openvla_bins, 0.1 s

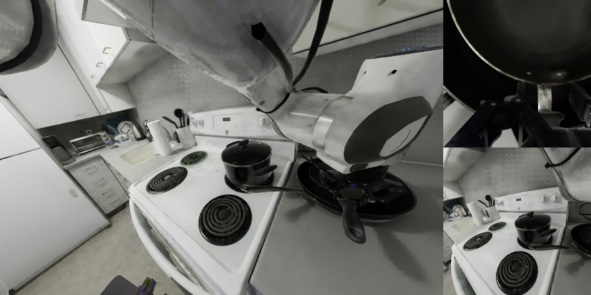R 354 143 347, 30 80 52, 78 11 -62, 50. Camera 401, -21 -89 -41

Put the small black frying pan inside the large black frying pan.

123 116 120 128 128 128 145
